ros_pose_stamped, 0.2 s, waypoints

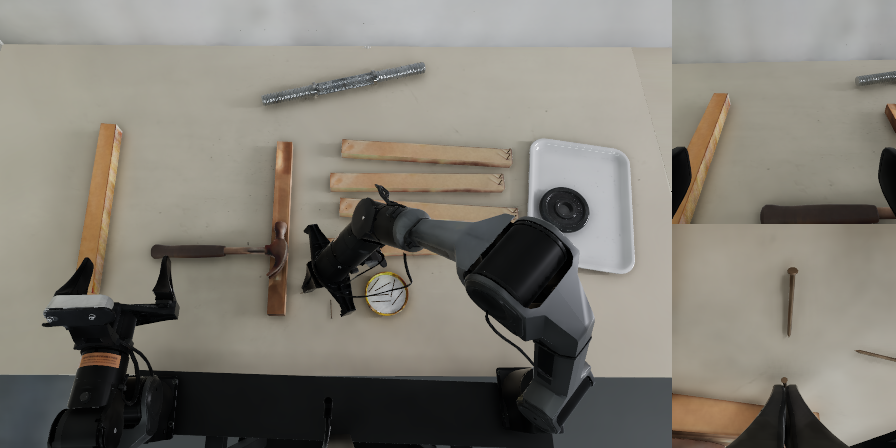R 186 46 22, -24 49 -84, -92 -39 3, 0. L 181 305 190, 96 3 -27, 2 -100 -5, 106. Camera 1 4 851, 34 -1 -94, -2 -100 0
right_pose: {position: {x: 0.1863, y: 0.0456, z: 0.0220}, orientation: {x: -0.795, y: 0.535, z: 0.246, w: 0.144}}
right_gripper: {position: 0.0005}
left_pose: {position: {x: 0.1815, y: 0.3048, z: 0.1902}, orientation: {x: -0.796, y: 0.008, z: -0.604, w: 0.023}}
left_gripper: {position: 0.1060}

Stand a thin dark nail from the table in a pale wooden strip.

right_pose: {position: {x: 0.1864, y: 0.0501, z: 0.0412}, orientation: {x: -0.796, y: 0.529, z: 0.252, w: 0.151}}
right_gripper: {position: 0.0000}
